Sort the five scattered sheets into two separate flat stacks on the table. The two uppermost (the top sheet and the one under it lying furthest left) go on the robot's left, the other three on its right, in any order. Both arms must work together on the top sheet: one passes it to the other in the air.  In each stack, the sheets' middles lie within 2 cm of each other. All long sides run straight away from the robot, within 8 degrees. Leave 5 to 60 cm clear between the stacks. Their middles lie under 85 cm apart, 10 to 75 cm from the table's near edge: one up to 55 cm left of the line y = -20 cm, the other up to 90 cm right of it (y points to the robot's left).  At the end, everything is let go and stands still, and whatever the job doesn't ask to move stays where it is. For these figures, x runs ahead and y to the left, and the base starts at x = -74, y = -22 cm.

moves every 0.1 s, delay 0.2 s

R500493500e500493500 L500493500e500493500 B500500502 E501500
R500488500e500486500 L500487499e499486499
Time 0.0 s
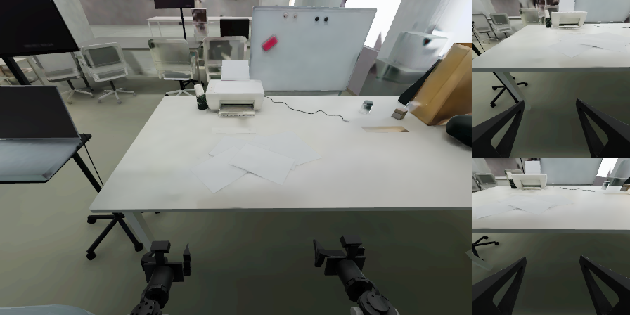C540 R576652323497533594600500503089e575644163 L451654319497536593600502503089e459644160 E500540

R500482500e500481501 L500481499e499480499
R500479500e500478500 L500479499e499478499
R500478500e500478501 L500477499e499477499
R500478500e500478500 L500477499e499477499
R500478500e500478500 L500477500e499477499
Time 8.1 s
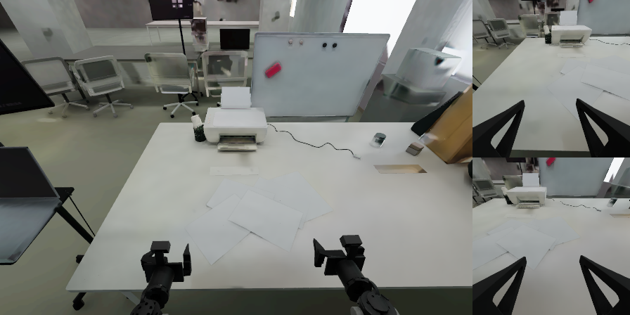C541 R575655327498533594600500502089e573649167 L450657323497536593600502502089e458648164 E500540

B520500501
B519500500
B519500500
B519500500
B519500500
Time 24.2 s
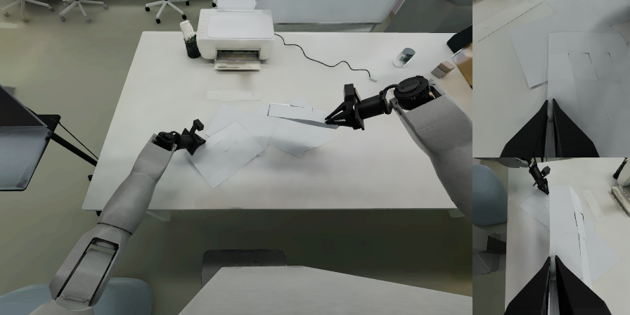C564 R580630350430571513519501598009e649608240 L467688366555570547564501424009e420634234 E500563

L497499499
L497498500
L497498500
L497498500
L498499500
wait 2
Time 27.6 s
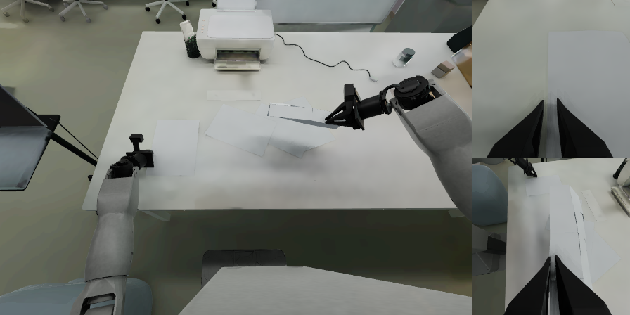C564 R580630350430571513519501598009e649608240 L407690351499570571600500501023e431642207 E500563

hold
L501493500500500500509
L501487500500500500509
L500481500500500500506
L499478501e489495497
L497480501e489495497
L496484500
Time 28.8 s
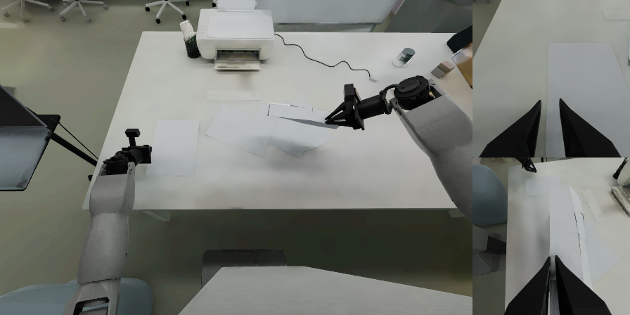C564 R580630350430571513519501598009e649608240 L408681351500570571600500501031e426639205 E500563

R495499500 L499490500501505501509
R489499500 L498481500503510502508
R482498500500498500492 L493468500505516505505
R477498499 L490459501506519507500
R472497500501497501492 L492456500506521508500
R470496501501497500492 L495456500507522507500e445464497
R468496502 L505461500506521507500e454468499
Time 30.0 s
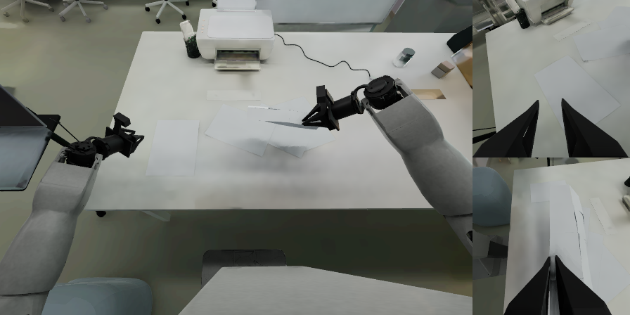C564 R558631349429570508513502599009e640614247 L417651350534561571582518446039e395621204 E500563

R474495501 L557466501506518505500
R476495501500498501492 L555465502506518505500
R479496501 L556465502507518505500
R481497501501498500492 L556465502507518505500
R483497500 L558465501506518505500
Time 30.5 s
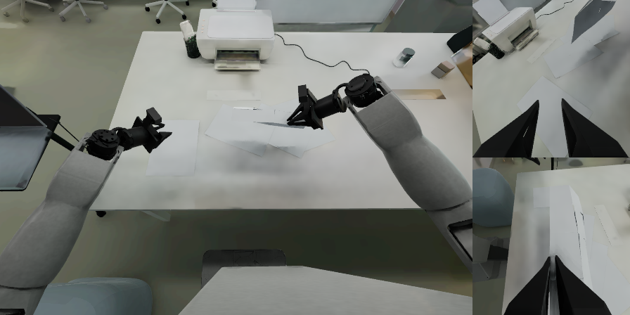C564 R546630349429570506509502600009e634616252 L448639349552559562559529424039e392618212 E500563

R485497501 L557464503507518504500
R488497501 L557463504507518504500
R490497501500499500492 L554465503507516504500
R494497500 L536474503505511503500
R495497501 L540478503505512502500
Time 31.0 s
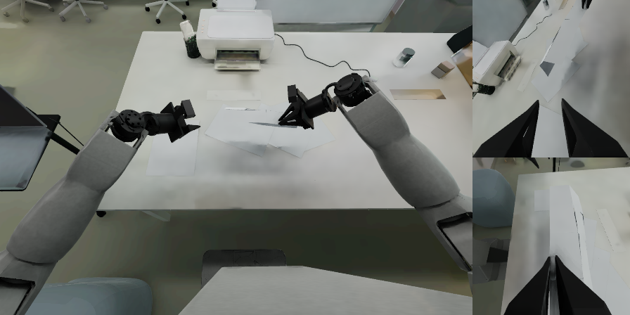C564 R539630349429570505508501600009e631617254 L476626349564559549531539413039e392616226 E500563

R497498501 L526488502503508502500
R497498501 L538489501503511503500
R497498500 L526488503504508502500
R498498500 L535491502504511502500
L541494503505513502500
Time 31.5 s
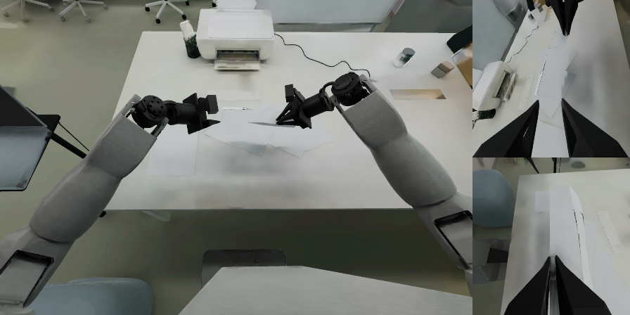C564 R538630349429570504507501600009e630618255 L493621348569560540513544411039e397617239 E500563

L543500500504513503500
L538496502504510501500
L525496502503507501500
L515497503502505501500
L506498502
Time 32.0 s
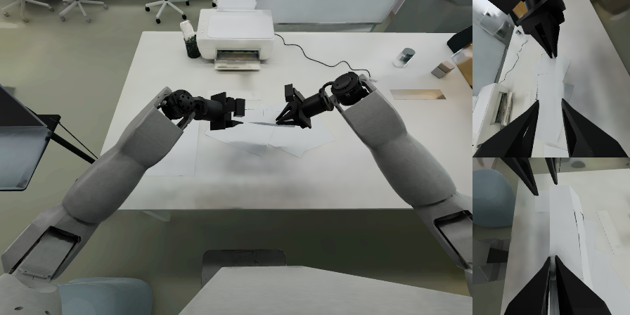C564 R538630349429570504507501600009e630618255 L511621348574560531496550413039e405618249 E500563

L503498501
L501498500
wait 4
L502506501
L504512502
L506517503
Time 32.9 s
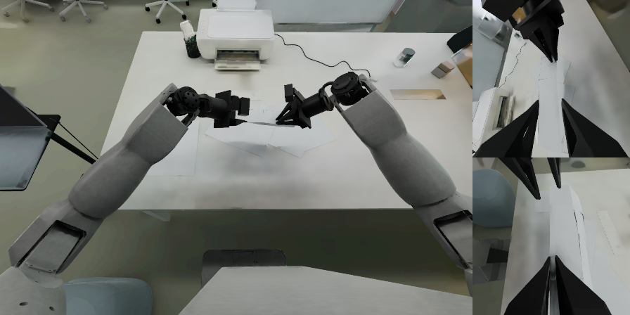C564 R538630349429570504507501600009e630618255 L512621349574560530494550414039e407619251 E500563

L506518504
L505517503
L504516502
L503511502
L502508502
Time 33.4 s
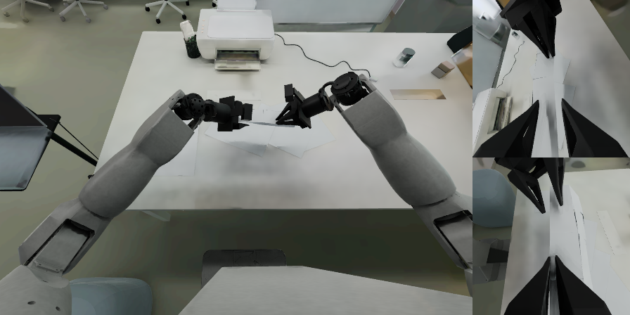C564 R538630349429570504507501600009e630618255 L515629351574560529493550414039e409620251 E500563

L502505501
L501504500
L500502500
hold
L500500501500499500461
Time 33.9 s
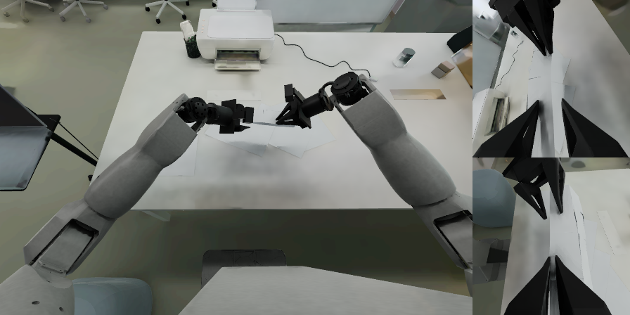C564 R538630349429570504507501600009e630618255 L516632351574560529493550414039e410621251 E500563

L500500501500499500461
L500500500500499500476
L500500499500500500490
L500499499500500500490
L500499500500500500490
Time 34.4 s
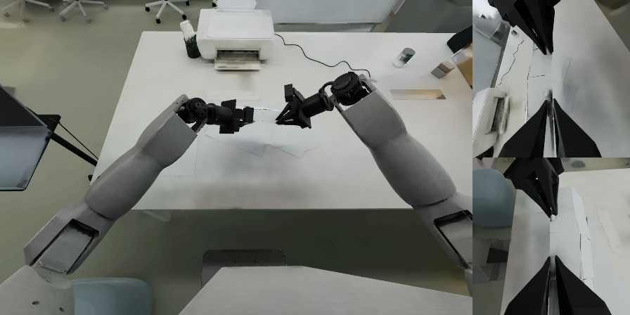C564 R538630349429570505507501600009e630618255 L515632351574560530494551414011e410621251 E500563

hold
hold
hold
hold
hold
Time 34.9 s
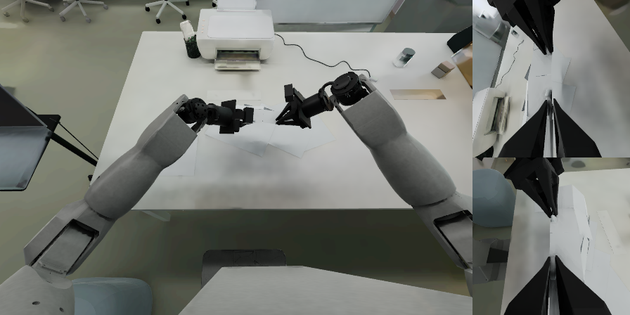C564 R538630349429570504507501600009e630618255 L515632351574560530494551414011e410621250 E500563

hold
hold
hold
hold
hold
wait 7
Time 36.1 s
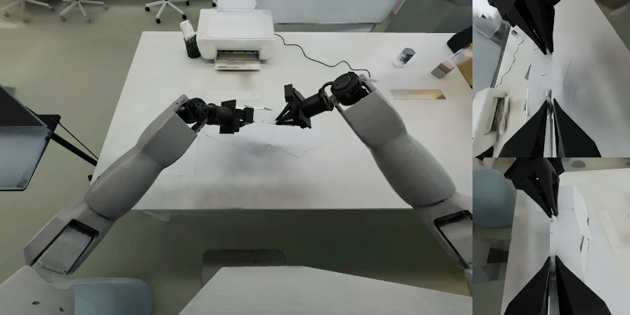C564 R538630349429570504507501600009e630618255 L515632351574560530494551414011e410621250 E500563

hold
hold
hold
hold
hold
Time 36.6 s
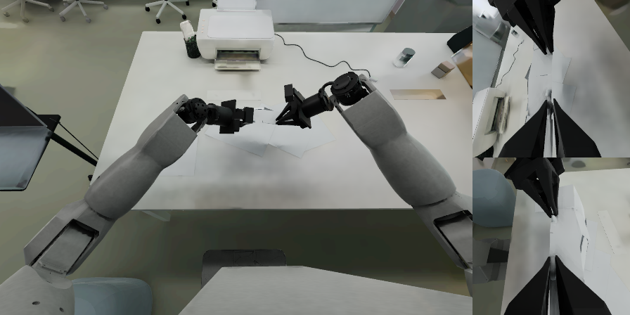C564 R538630349429570504507501600009e630618255 L515632351574560530494551414011e410621250 E500563

hold
hold
hold
hold
hold
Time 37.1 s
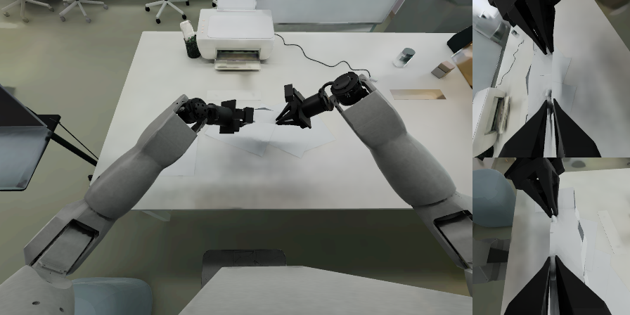C564 R538630349429570504507501600009e630618255 L515632351574560530494551414011e410621250 E500563

R500500500500500500524
R500500500500500500524
R500499500500500500519
hold
hold
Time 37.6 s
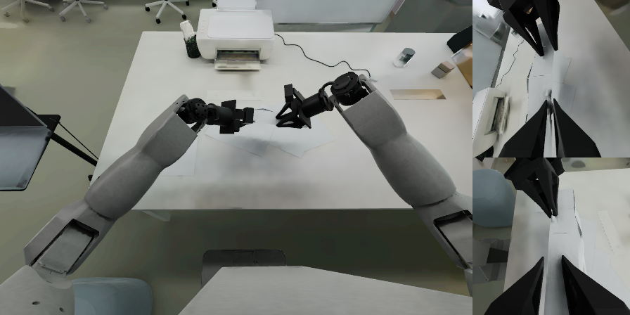C564 R538630349429570504507501600031e630618255 L515632351574560530494551414011e410621250 E500563

hold
hold
R508490499
R517481498
R527480498 L484500500500494500490
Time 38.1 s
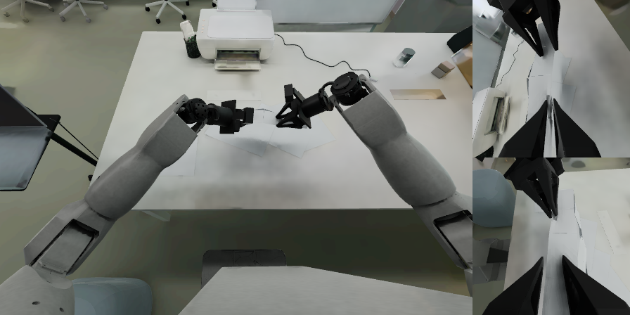C564 R538630349429570504507501600031e631617255 L515632351574560530494551414010e409621249 E500563

R535482500 L469500499500489500490
R543495498 L447504497500483500490
R547505495 L437507496499480500490
R532510494 L457508494498486500490
R535515494 L460509492498487500491
